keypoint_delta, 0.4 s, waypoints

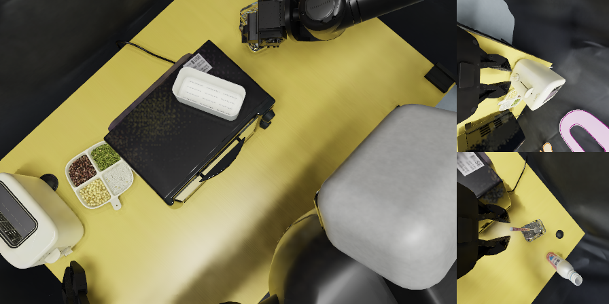R 79 825 426, 0 95 31, 100 0 2, 37. L -404 940 -145, -40 40 82, 59 -58 57, 27. Camera 1001, 0 99 17, 100 0 0

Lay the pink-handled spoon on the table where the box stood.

R498510507506500501497501499 L500500500497503497502497502
